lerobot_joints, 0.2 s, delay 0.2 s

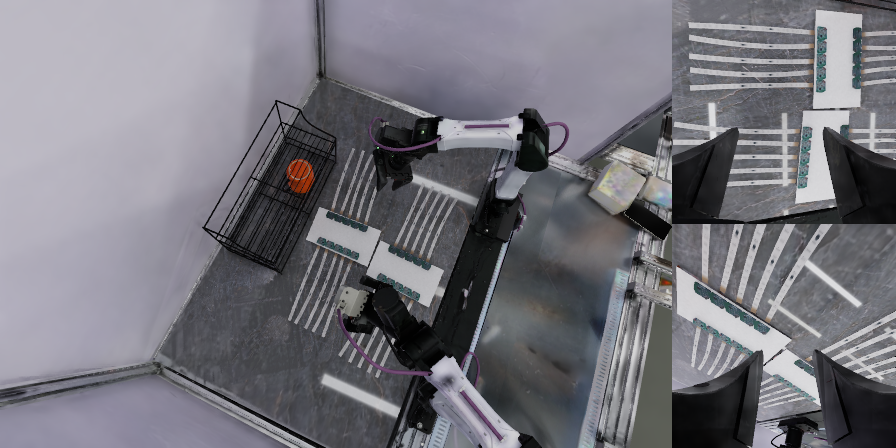R joints 12 99 78 -54 -2 69, 349 -188 126, 26 9 -96, -80 -54 -27, 46. L joints -28 65 56 -34 -12 -30, 287 170 204, 72 -17 -67, 2 -97 26, 80. Camera 305 291 1142, 12 -28 -95, -91 -42 1
{"right_j1.pos": 12.4, "right_j2.pos": 98.9, "right_j3.pos": 78.3, "right_j4.pos": -53.6, "right_j5.pos": -1.6, "right_j6.pos": 69.2, "right_grip.pos": 57, "left_j1.pos": -28.3, "left_j2.pos": 64.6, "left_j3.pos": 55.7, "left_j4.pos": -34.1, "left_j5.pos": -11.6, "left_j6.pos": -30.5, "left_grip.pos": 98}

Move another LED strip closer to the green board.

{"right_j1.pos": 19.6, "right_j2.pos": 85.4, "right_j3.pos": 68.9, "right_j4.pos": -44.0, "right_j5.pos": 6.6, "right_j6.pos": 54.7, "right_grip.pos": 76, "left_j1.pos": -27.9, "left_j2.pos": 64.3, "left_j3.pos": 55.6, "left_j4.pos": -34.2, "left_j5.pos": -10.8, "left_j6.pos": -29.8, "left_grip.pos": 100}
